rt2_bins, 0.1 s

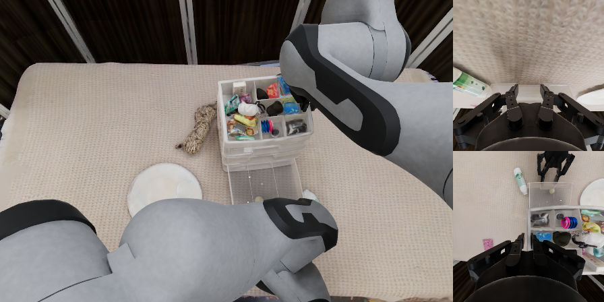R 611 -166 226, -9 -1 -100, -18 98 0, 15. L 379 -101 28, 63 12 -77, -18 98 0, 51. Camera 239 24 860, 35 0 -94, 6 -100 2

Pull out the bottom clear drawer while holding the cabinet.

0 129 128 141 128 128 128 195 120 127 128 128 128 128 119
